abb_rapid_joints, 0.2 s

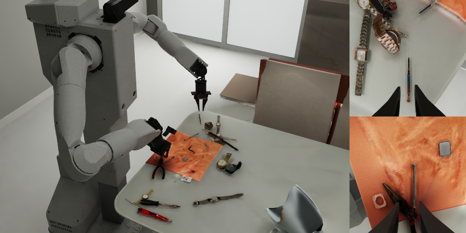R joints -50 -54 95 126 -66 -54 -19, 329 -51 46, 14 32 -94, 92 -38 1, 25. L joints -16 71 -11 -117 11 40 49, 384 344 73, 14 -31 -94, -92 -40 0, 19. Camera 910 -1437 1292, -29 77 -56, 93 35 0
T_ROB_R: MoveAbsJ [-50.1,-54.2,94.5,126.0,-66.3,-53.8,-19.3], vmax, fine, tool0;
T_ROB_R: g_MoveTo 25.3;
T_ROB_L: MoveAbsJ [-16.3,70.6,-11.0,-117.2,10.9,39.8,49.4], vmax, fine, tool0;
T_ROB_L: g_MoveTo 18.8;

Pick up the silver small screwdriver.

T_ROB_R: MoveAbsJ [-50.2,-53.8,94.5,125.1,-66.2,-53.8,-18.8], vmax, fine, tool0;
T_ROB_R: g_MoveTo 25.6;
T_ROB_L: g_MoveTo 20.5;
